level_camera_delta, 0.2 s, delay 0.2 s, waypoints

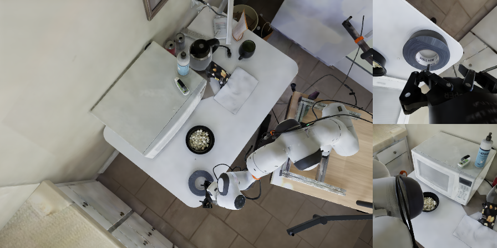R 102 1537 -147, -48 88 4, -9 0 -100, 88. Camera 1620, 1 99 17, 100 -1 0

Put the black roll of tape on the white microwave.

R496526499500499500500
